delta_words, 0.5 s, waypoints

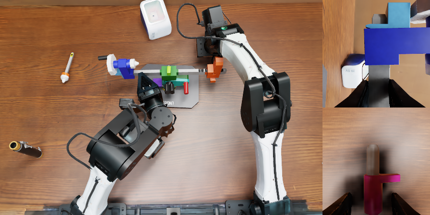R 166 881 512, -2 93 37, 100 0 5, 42. L -60 787 357, -38 1 93, -6 -100 -1, 21. Camera 896, 0 95 31, 100 0 0

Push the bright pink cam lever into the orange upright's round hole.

R left 1 up 5 tipaway 0 close 42 L away 1 tipaway 0 close 21
